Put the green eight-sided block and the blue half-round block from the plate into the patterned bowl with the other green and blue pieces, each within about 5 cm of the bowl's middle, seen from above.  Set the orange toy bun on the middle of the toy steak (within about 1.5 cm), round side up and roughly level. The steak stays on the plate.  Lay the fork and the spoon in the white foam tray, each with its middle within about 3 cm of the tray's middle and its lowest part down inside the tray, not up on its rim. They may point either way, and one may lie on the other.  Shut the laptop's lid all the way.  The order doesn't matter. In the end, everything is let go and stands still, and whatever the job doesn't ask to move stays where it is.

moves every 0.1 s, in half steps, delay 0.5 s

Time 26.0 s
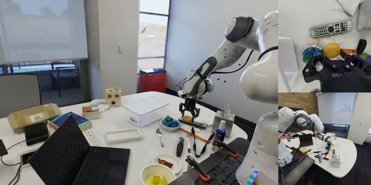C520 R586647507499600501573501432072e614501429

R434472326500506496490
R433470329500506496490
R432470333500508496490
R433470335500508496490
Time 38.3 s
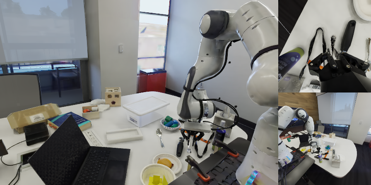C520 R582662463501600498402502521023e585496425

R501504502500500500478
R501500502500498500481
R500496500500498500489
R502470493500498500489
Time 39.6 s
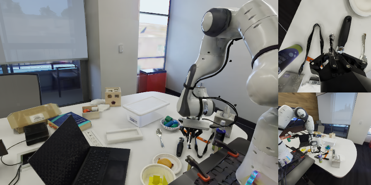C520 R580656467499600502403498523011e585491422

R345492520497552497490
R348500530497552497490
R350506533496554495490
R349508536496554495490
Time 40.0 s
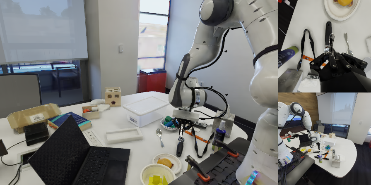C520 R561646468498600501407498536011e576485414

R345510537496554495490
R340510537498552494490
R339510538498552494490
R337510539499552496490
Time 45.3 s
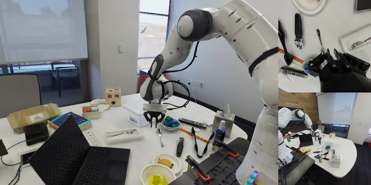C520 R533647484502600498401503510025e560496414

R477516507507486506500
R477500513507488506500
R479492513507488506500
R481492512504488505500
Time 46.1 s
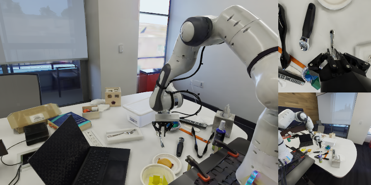C520 R541660480502600498400502500025e564501420

hold
R501498497
R500498496
R500498496
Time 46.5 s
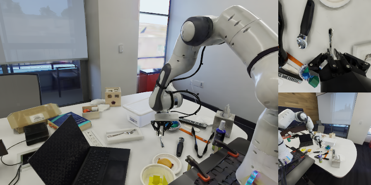C520 R539659482500600500400500495025e565501420

R503498497
R503498497
R503498497
R503498497
R503498497
R501496497
R502496499
R500496500
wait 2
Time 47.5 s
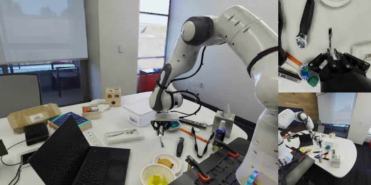C520 R539659481500600500400500494025e565501420

hold
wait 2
R501516502500498500500
R499532503500494500500
R500540500
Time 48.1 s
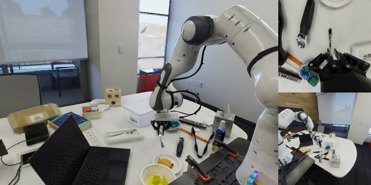C520 R539658481500600500400500494025e565501420

R502546499
R499540503
R496532506
R494522511
R492518512
R492514512
R493512509
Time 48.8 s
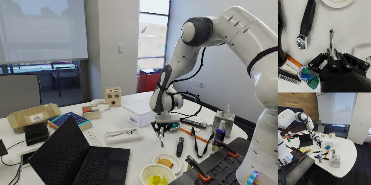C520 R540662480501600500400501493025e565503421

R497508508
R500504504
R501500502500500500475
R499498498500502500475
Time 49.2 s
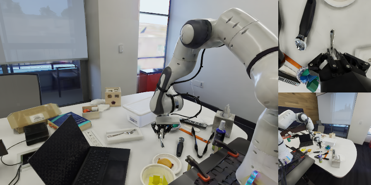C520 R539663480501600500400501492025e565504421

R499498496500500500478
R499498496500500500488
R503466492500502500491
R506434489500502500491
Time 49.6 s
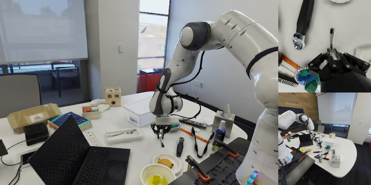C520 R539665481500600500400500491022e565506422

R484408487500498500491
R464390484497494499491
R444404477497470497491
R433424471494446496491
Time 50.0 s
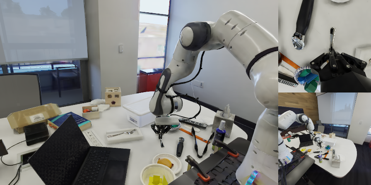C520 R539665481500600500400500491009e565505422

R430450470496428495491
R431470473495420493491
R431482482495416493491
R427486490496414495491
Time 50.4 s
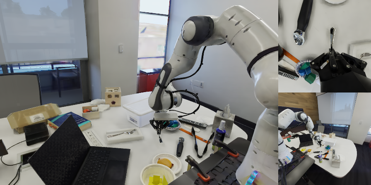C520 R533654484498600502401499487009e565500420

R423490496496414495491
R422496498496414495492
R423502500496414495492
R423504502497414497492
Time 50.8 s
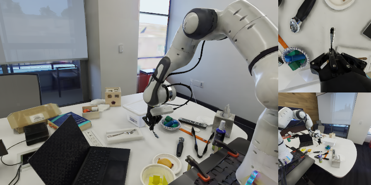C520 R521648480498600502413499450009e564496417

R422506503497414497492
R422508503499414496492
R420510504498414494492
R417514503498412494492
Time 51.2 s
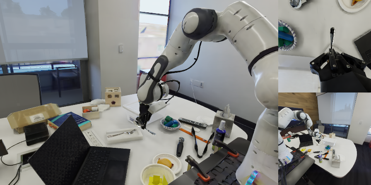C520 R508646479499600501444500417009e563498418

R415520503498422494492
R413528504497434497492
R427554505497458497492
R439576505499476496492
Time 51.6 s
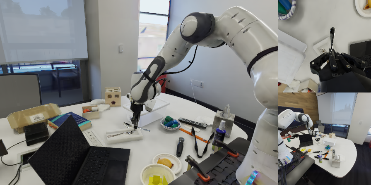C520 R496646479498600501485501401009e562504419

R460582503499488496492
R475578501500494494492
R486558501500496494492
R493538503500498494492
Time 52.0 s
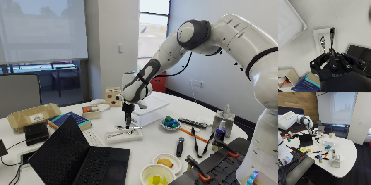C520 R484648479498600500521501402009e559512420

R495520504502498493492
R496508501502498493492
R497504499502496493492
R500502496500496494492
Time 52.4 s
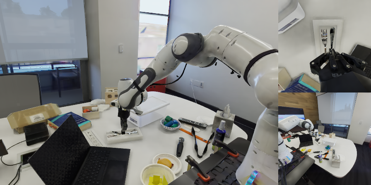C520 R479659479498600499524500403009e556522421

R502502495500496494491
R502504493500498494491
R500504496500498494491
R499502498
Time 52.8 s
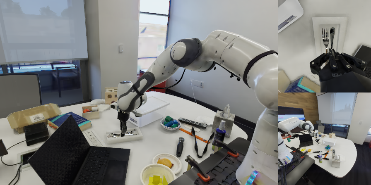C520 R479661480497600500524500403009e556526421

R500502500
hold
hold
hold
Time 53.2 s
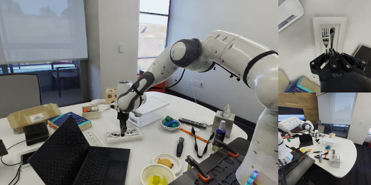C520 R479661479499600499525500403009e555526421

hold
hold
hold
R499498496500502500514
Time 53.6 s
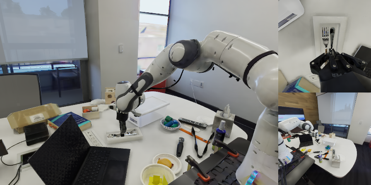C520 R479661480501600500526500403009e554527420

R499500496500502500510
R502466493500502500510
R506434489
R491392467499502503500
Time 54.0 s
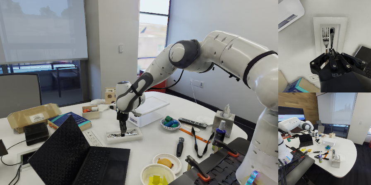C520 R479661480501600500526500403009e554527420

R478360438
R458354398498508505500
R446362369496512506500
R441380349497514508494
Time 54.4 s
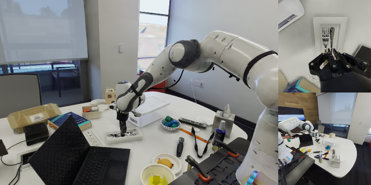C520 R478660480500600500526500403019e554524420

R438394344497516510494
R438404348498516512493
R438406353499518513500
R437406357499518513500
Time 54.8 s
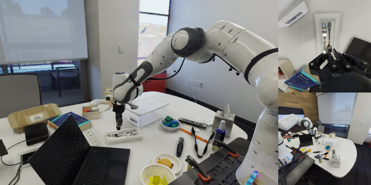C520 R469642473496600500523501403019e554512417

R436406360500518515500
R435404362501518514495
R433404363501518514495
R430406366501518514494
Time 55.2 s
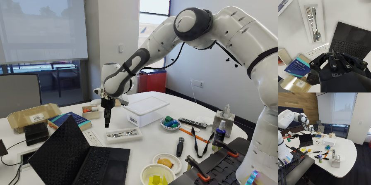C520 R455628451491600498516500401010e551499409

R428408367500518515500
R422410372500518515495
R417414376500518515500
R403420385501514513500
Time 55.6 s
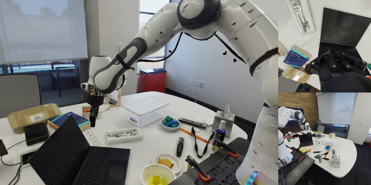C520 R442615431485599499507500400005e548491399

R386426397501508508500
R365456435501504504500
R345486473
R363560502
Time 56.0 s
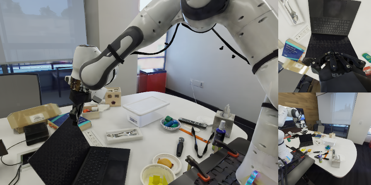C520 R428602411478598499499499400000e545486390

R389626518
R432666523
R461674522
R476636520506502504500
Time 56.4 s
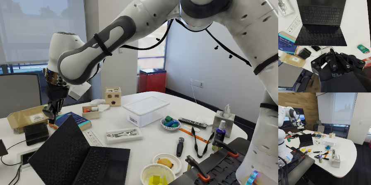C520 R411591396475597500497499400000e539491383

R479596519507500506500
R481548516507498506500
R482516514507498506500
R482498514507498506500
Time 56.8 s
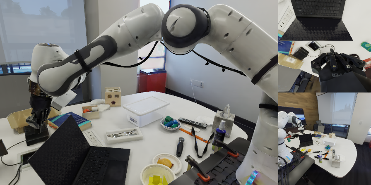C520 R401610396477597498495497400000e529508381

R485494512509498505500
R489498511508498503500
R492502512508498503500
R493504509506498504500
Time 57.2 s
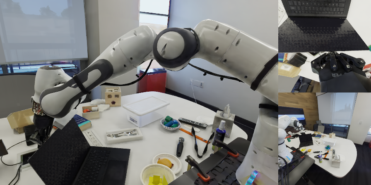C520 R400623397477597498494497400000e526518381

R496504506
R497502503
hold
hold
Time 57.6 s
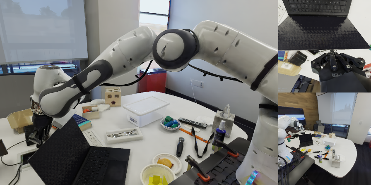C520 R399622397476597500495498400000e526519381

hold
hold
R532486498
R559472498
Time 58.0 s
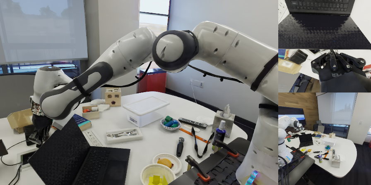C520 R398622398474597501496500400000e526519381

R597460496500500494500
R630446496498500490500
R652444494499500487500
R665446489499500486500
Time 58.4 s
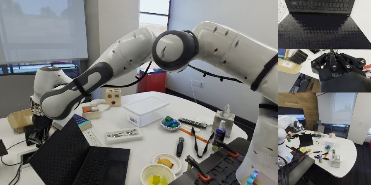C520 R398622398473596501496500400000e527518382

R685466483497498482500
R695480481497498482500
R697496482497498482500
R698508484498498479500
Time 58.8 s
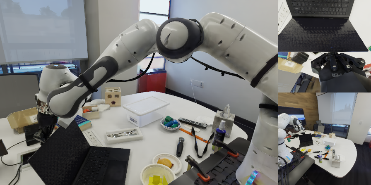C520 R405618399472596502495500400000e531507383

R697526482498498479500
R690536481498498479500
R679550481497498482500
R669558483498498484500
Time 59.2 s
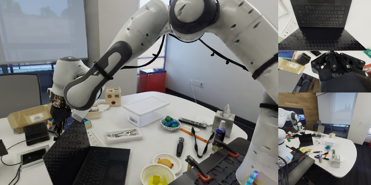C520 R422613398476597502495500400000e538492384

R659568483498500484500
R650578484498500484500
R635586483498500484500
R621592485499498486500
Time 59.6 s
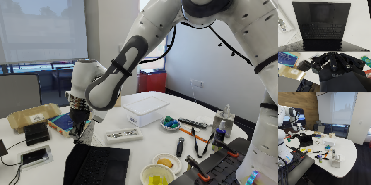C520 R443618398483599501495500400000e545484385

R602604486499498486500
R588612484499498486500
R570618486499498487500
R554620485499498487500
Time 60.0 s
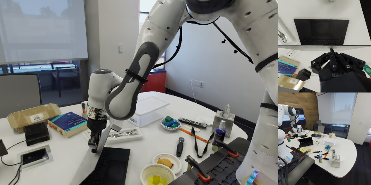C520 R461629397489599500495500400000e546482386

R538602487498500490500
R520584490499500492500
R508560493
R502542495
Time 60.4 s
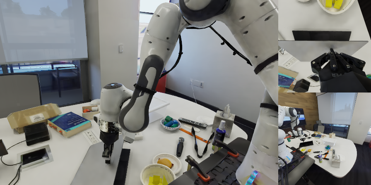C520 R473643396495600500495500400000e543487387

R500530496
R498522494
R498518494
R498516494
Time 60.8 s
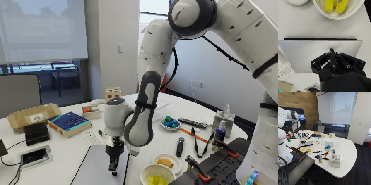C520 R478656395499600500495500400000e538495387

R498516494
R498518494
R500518494
R500522494
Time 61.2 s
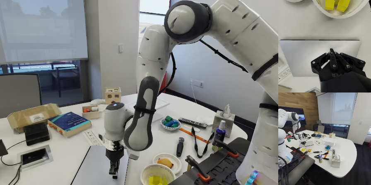C520 R478659395500600500495500400000e536498388

R500524494
R500528494
R500530494
R500534494
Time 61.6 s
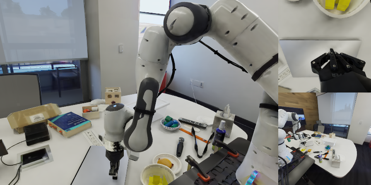C520 R478660395500600500495500400000e536499387

R500534494
R500534494
R500534494
R500534494
R500534494
R500534494
R500534494
R500534494
R500506496497498499517
R501476497497498499517
R511430496497498499540
R523384493497498499533
R542346486497498497540
R561324480498498494540
R570336477497496493540
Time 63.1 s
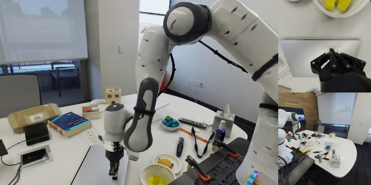C520 R478660395500600501495501400012e536497387

R574356475497496493540
R566402476497496493532
R556442478497496493522
R544472481497494493513
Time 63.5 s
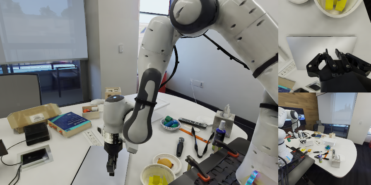C520 R476646396497600501494501400047e542488387

R536488482495494493500
R530492484495496493500
R527490487495496493500
R520488490496496495500
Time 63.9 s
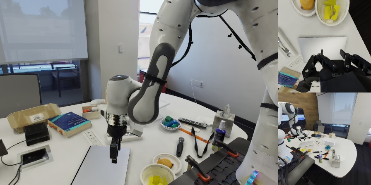C520 R481629395497600502493502400084e552476384

R513488495
R508490499
R504496500
hold
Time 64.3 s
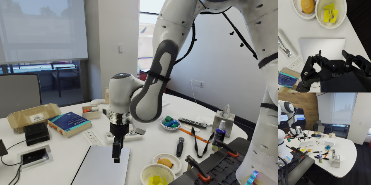C520 R484629394499600501494501400088e554473383

hold
R497502499
R496502500
R496502500
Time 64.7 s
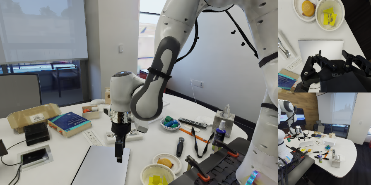C520 R486627393500600500496500400088e556472383

R496502500
R496502501
R496502501
R496502501
R496502501
R496502501
R496502501
R496502501
R496502500
R496502501
R497504499
R497504499
R499504498
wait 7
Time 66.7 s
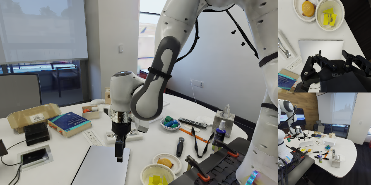C520 R486627393500600499496499400088e556472383

hold
hold
hold
hold
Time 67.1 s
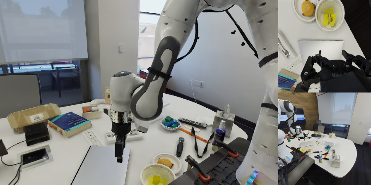C520 R486627393500600499496499400088e556472383

hold
hold
hold
hold
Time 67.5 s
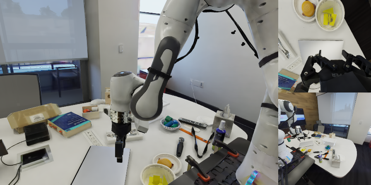C520 R486627393500600499496499400088e556472383

hold
hold
hold
hold
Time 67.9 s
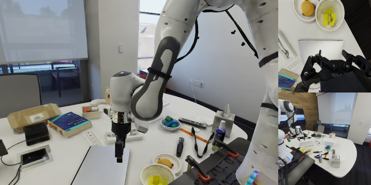C520 R485627393500600499496499400088e556472383

done
